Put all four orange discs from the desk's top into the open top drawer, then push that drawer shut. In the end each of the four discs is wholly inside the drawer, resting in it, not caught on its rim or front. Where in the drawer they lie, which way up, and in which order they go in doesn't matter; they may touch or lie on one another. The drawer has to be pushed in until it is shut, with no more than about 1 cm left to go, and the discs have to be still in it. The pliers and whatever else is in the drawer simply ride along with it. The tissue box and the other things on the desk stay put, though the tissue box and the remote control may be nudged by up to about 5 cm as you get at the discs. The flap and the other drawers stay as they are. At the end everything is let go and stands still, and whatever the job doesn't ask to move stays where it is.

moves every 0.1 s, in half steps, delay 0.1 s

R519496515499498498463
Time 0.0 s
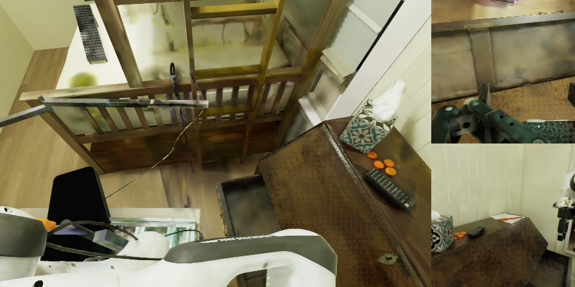C557 R547671252492597524488475596088e439567242

R536492532500496496463
R578484564500492491467
R615474593503488487476
R644470616503482483486
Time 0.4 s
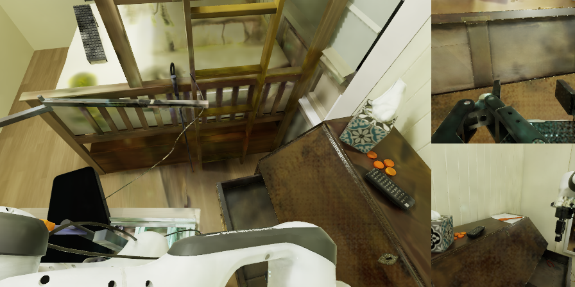C557 R552670257495597524484476596060e442567242

R660470626502480481500
R667472632501476479500
R672472632502474477500
R672472632504470476500
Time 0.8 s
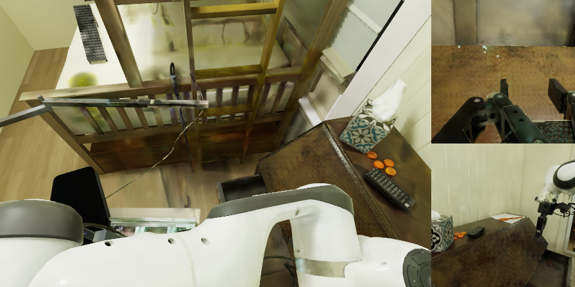C557 R575664277505597523469479593050e458564245

R673470629505466473500
R674470628504464471500
R674470628504464471500
R677474629504464471500
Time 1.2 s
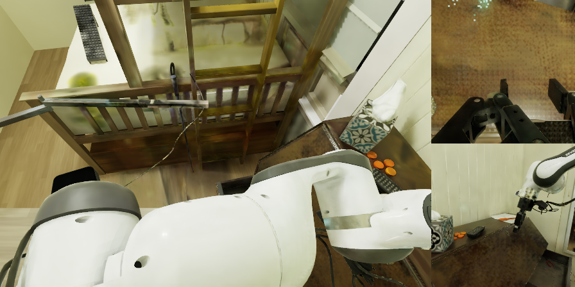C557 R597660296515596525452485586050e476565250

R680478630504466471500
R685486627504466471500
R690492623504468471500
R692498618503470474500
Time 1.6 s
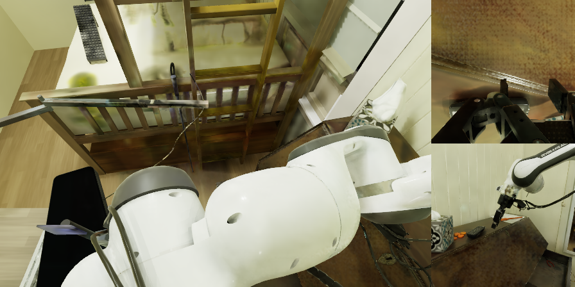C557 R620657314524593529437492577050e494571258

R692502613504472476500
R680506603504478480500
R670506592503482483500
R645506578501486488500
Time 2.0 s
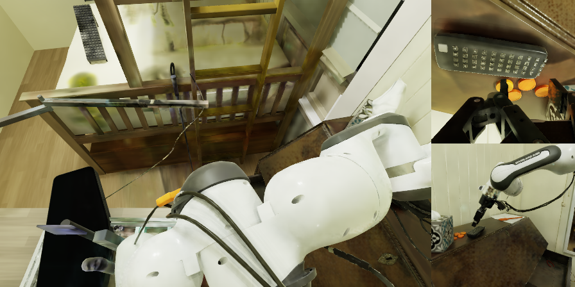C557 R641658327529590533429497571050e510581264

R624502566498490492500
R598498550497492495500
R578494540498496496500
R554492525
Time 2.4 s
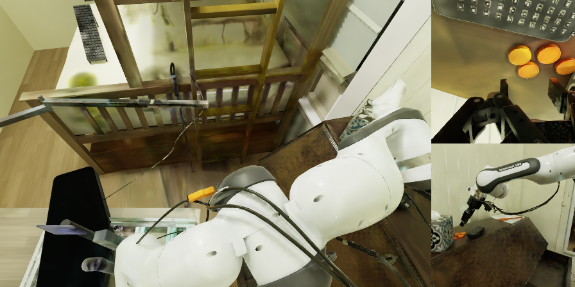C557 R656660336530588535426499567050e524595270

R538490515
R523490506
R515490504
R512490501
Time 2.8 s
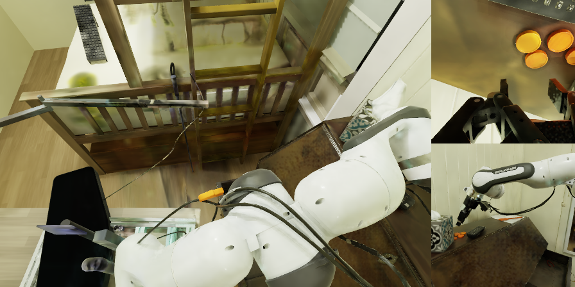C557 R660660338531588536425499566050e528601271

R509492500
R507494501
R504498500
R504500500
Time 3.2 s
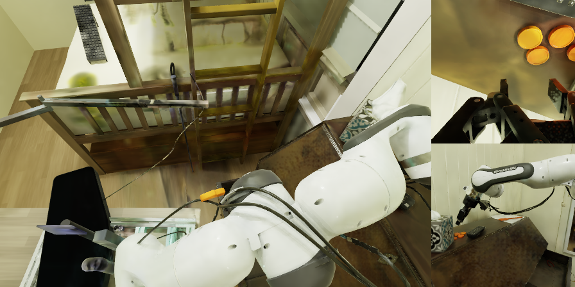C557 R661659338531588535426499567050e529603272

hold
hold
hold
hold
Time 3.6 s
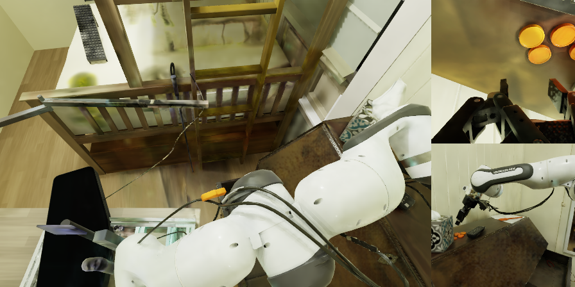C557 R662659338531588535426500567050e529604272

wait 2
R495504507
R489508514498498501500
R485520523497500504500
R481530529495500504500
R486538522495500504500
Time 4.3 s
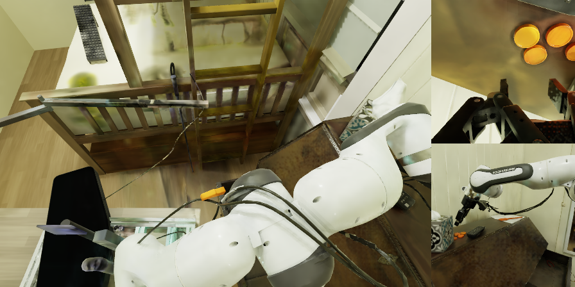C557 R660660341530589534426500567050e529604273

R492542515
R498540505
R504538498
R505534496
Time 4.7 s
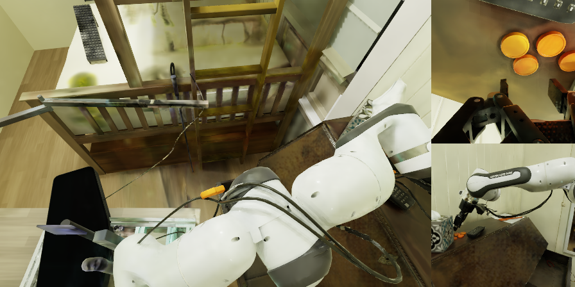C557 R658666343528590533425499566050e529606275

R505532497
R504528498
R502526499
R500520500
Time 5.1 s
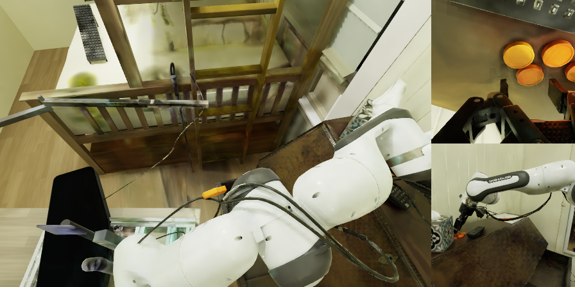C557 R659670343528591532426499567050e530607275

R499514498
R499510498
R497506499
R497504499
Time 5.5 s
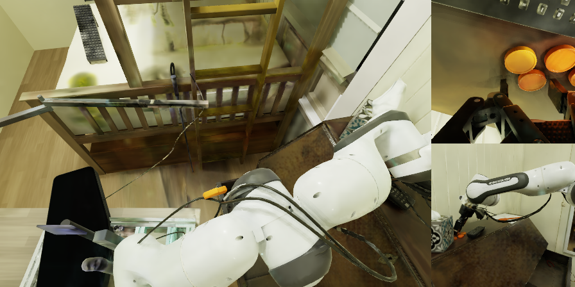C557 R659672343528591532426499567050e530608275

R497504499
R497504499
R496504500
R493500499
R493496499
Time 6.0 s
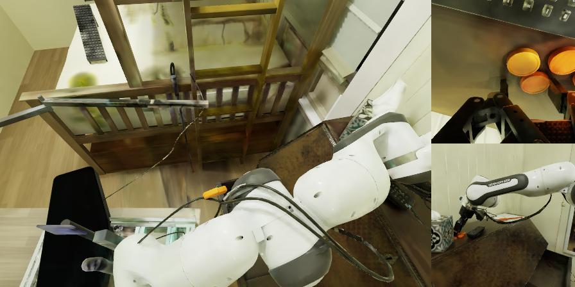C557 R660673343530590532426500568050e530608275

R491494500
R493494499
R494494501
R496496500
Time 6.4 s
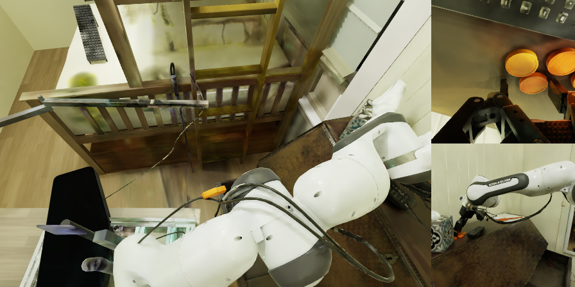C557 R659673343529590532426500567050e530607275

hold
hold
hold
hold
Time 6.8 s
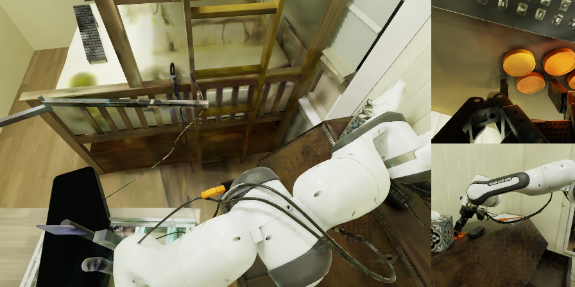C557 R658673343529590532425500567050e529606275

R503504501500500500460
R503506501500500500460
R503506501500500500460
R503506501500500500463
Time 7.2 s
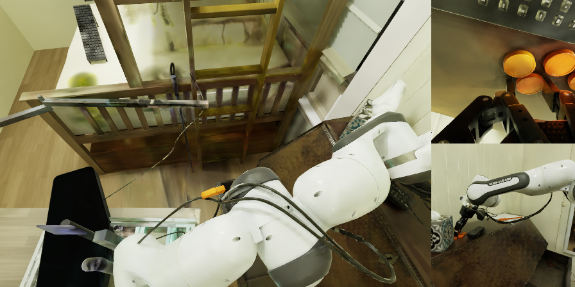C557 R658673343529590532425500567034e529606275

R503506501500500500470
R503506501500500500470
R503506501500500500470
R503506501
R503506501
R503506501
R503506501
R503506501
R503506501
R503506501
R503506501
R495484494
R488462488
R458424465
R428388444499502503490
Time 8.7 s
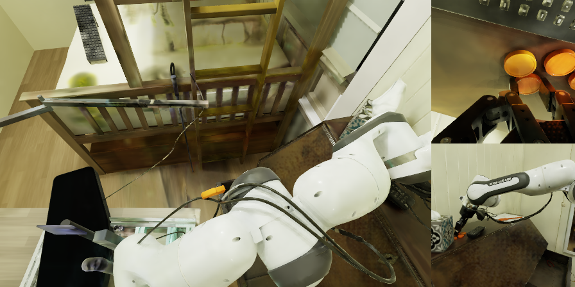C557 R658672342529590532425500567030e528604274

R380390414496506506490
R339406394495508509490
R308452381493510512490
R290490376491512513490
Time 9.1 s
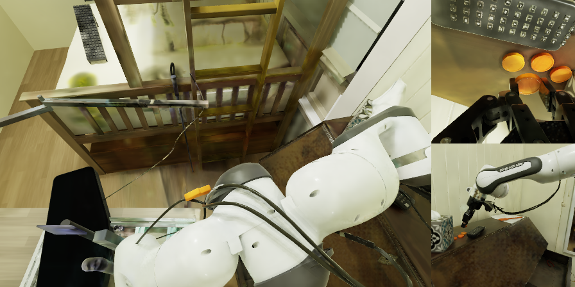C557 R647658332529591530427501568030e517588268

R279542381490514516490
R276578389489516519490
R288602408490518516490
R303606425489520514490
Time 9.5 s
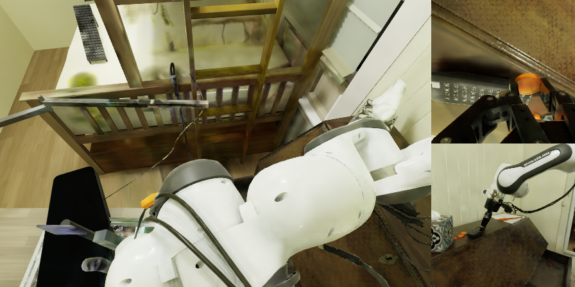C557 R623665319523594525429499571030e501574261

R318608442490520512490
R329610455489520510490
R338610461488520508490
R345612465488520508490
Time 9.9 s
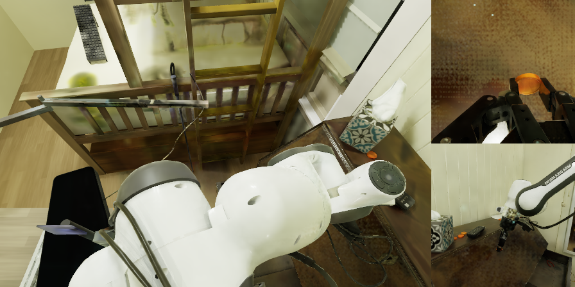C557 R595689311516597518436497576030e491569258

R350610467488520508490
R353610468488518508490
R358610470490518507490
R362612472490518507490
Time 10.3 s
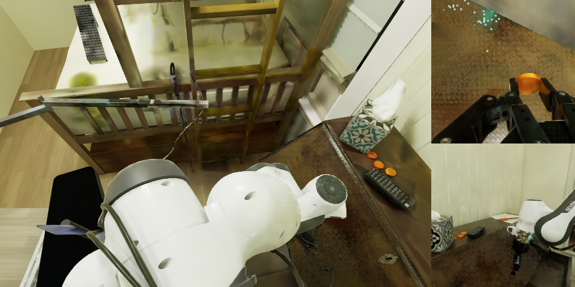C557 R573709306511599511441498581030e490569260

R370622475492516506490
R378632480492516506490
R401642484495514504490
R420650488495512504490
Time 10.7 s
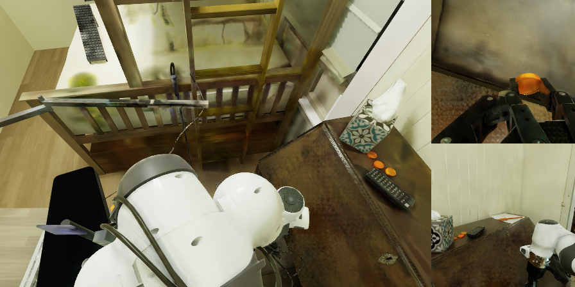C557 R555726303508599506445499584030e494571263

R449646492496510502490
R471642496498508501490
R492622502499506498490
R510608506
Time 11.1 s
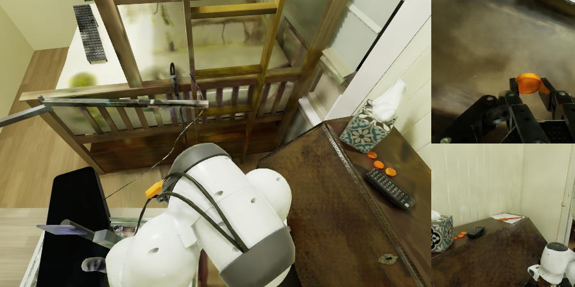C557 R543749300506600505447499585030e508583275

R520582508
R523560511
R524538513
R523522511
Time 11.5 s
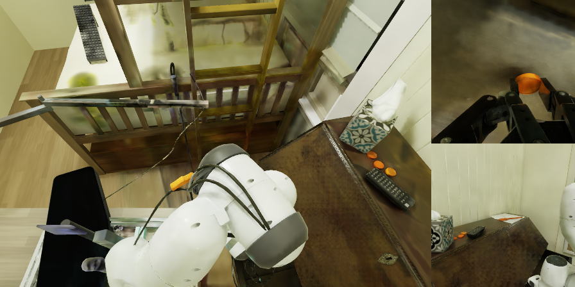C557 R543761300506600505447499585030e516594282

R521510512
R519504511
R518502509
R515502508
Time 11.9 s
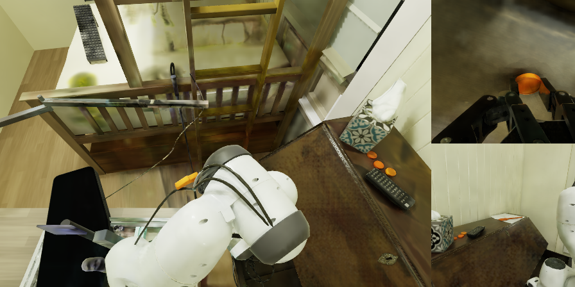C557 R543763300506600505447499585030e518596283

R515502508499506498514
R515500508499506498514
R515500508499506498514
R515498508499506498507
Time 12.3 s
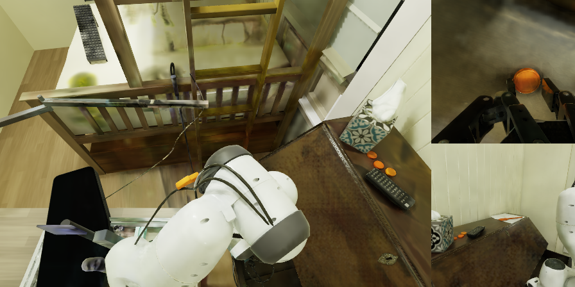C557 R543763300506600505447499585040e518597283

R515498508
R512498507
R507498505
R503500501
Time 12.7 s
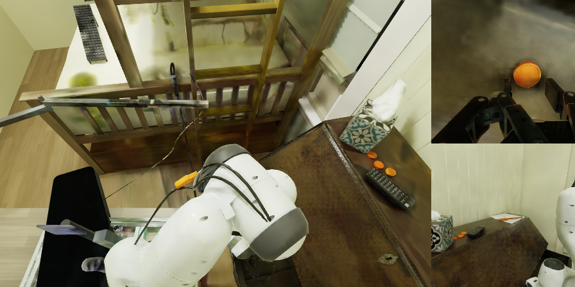C557 R545763301508600505449499586044e518597284

hold
R498500496
hold
hold
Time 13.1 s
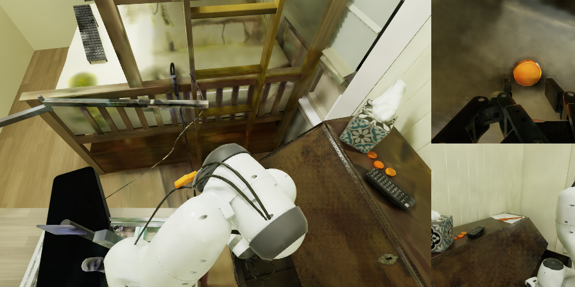C557 R545763301507600504449500586044e517596284

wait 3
R500474500
R500452500
R507398501
R511348504
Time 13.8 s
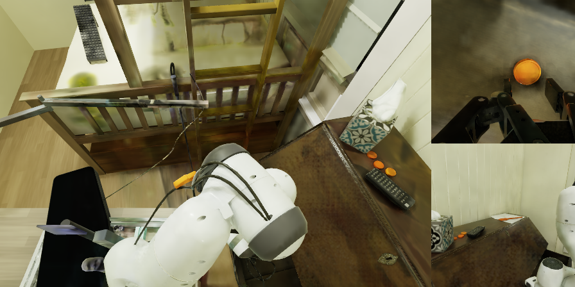C557 R546761302507600504449500586044e515594283

R525308506503504496500
R538286506504508494500
R555288508505510493500
R571302512505512493500
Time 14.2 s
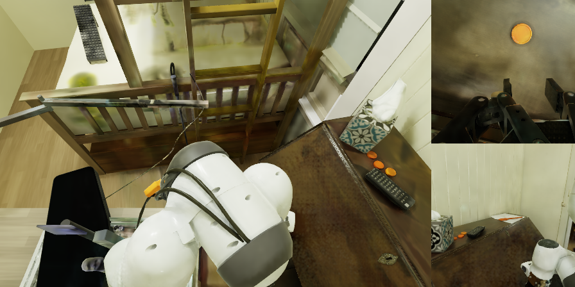C557 R554739305509600504451501587044e503579273

R587322518505516491500
R603338527506518490500
R615350535506518490500
R623358537506518490500
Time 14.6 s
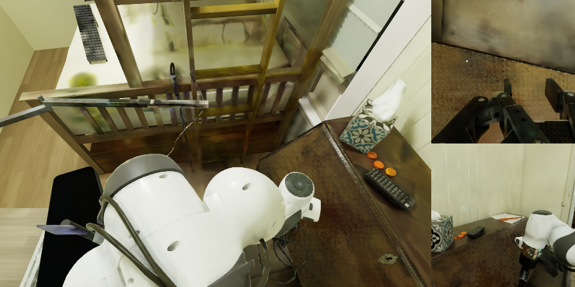C557 R570708309516599505458502591044e488568260

R626362538505518491500
R629364541505520491500
R630364543505520491500
R633364544505518491500
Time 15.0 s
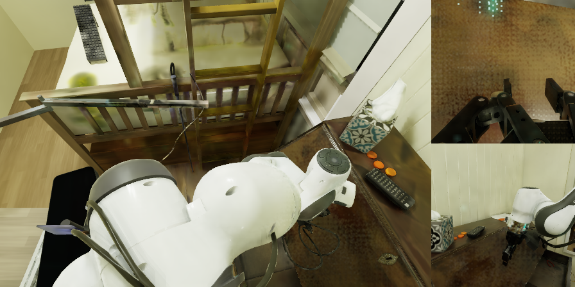C557 R590686314522597506468502595044e486568259

R638372546505518491500
R646382548505516491500
R662402552505516491500
R674418555503516492500
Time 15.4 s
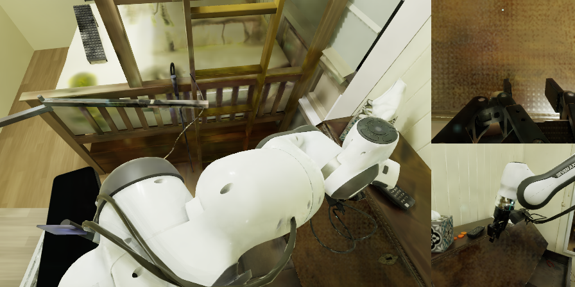C557 R606666319528596506476501597044e489569260

R685452558504514494500
R694480563503512496500
R685510563504508498500
R675530566504506498500
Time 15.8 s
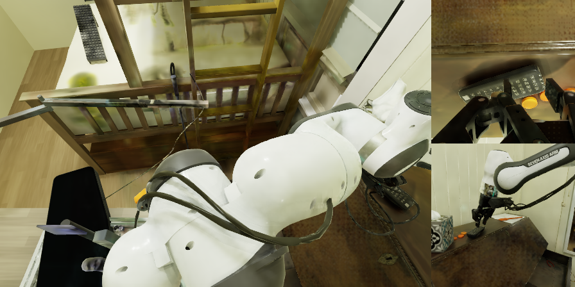C557 R630655323533594503484502599044e502577268

R648540565504504500500
R625544563507500501500
R594538556507498501500
R573530549508498503500
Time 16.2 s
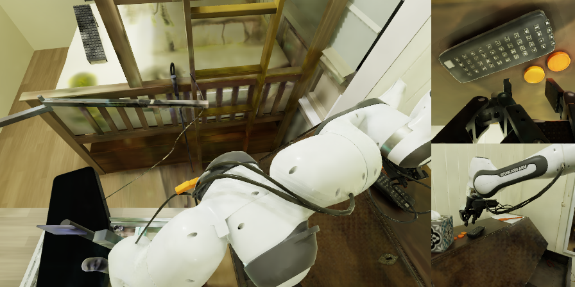C557 R649660329534594501487503599044e518592276

R546518540508496503500
R529510532508496503500
R517504525508494503500
R509504522508494503500
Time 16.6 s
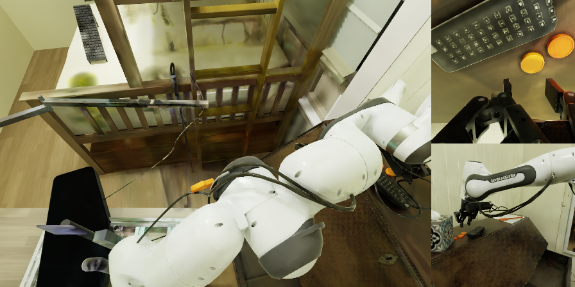C557 R656662332535594501488504599044e524601279

R505504520508494503500
R503508519508494503500
R503508516506494504500
R503508510504494503500
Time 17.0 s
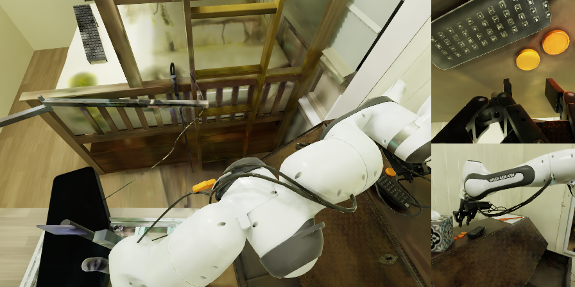C557 R656662333534594503488502599044e525603279

R503504505
hold
hold
hold
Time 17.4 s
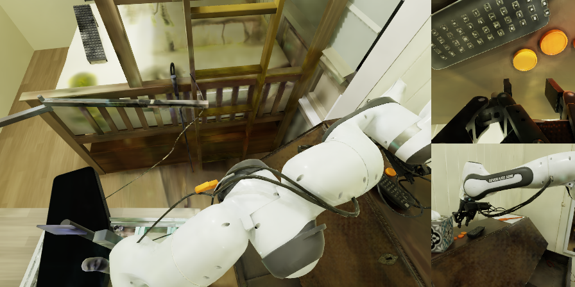C557 R657663334533594505486500599044e526604279

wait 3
R497506499
R498512501
R498522501
R498530501
R498536501
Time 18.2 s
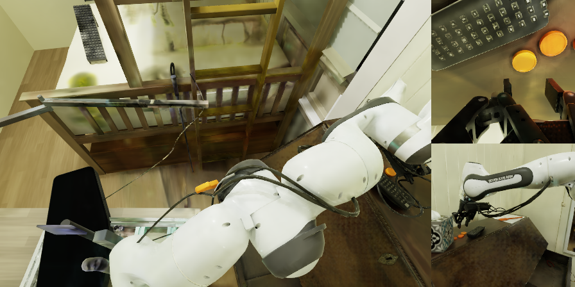C557 R657665334533594505485500599044e526605279

R499538503
R499538503
R501534502
R498528501
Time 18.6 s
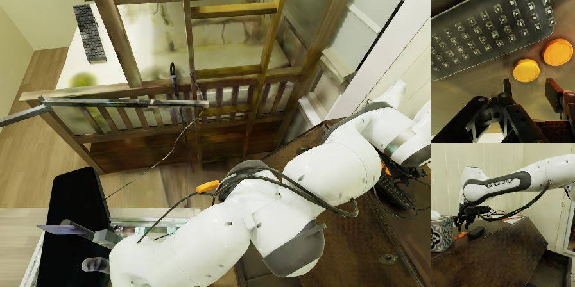C557 R657670334532595504485501599044e527606280

R498524501
R498516501
R498512501
R498508501
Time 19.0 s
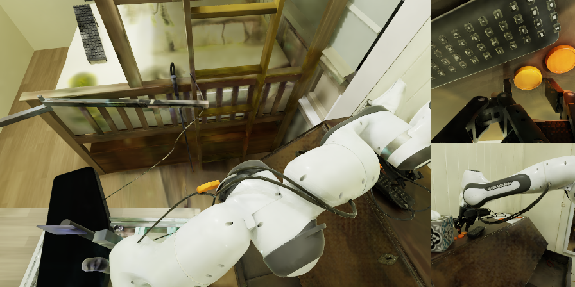C557 R657672334532595504485501599044e527606280

R498506501
R498506501
R498506501
R497504499
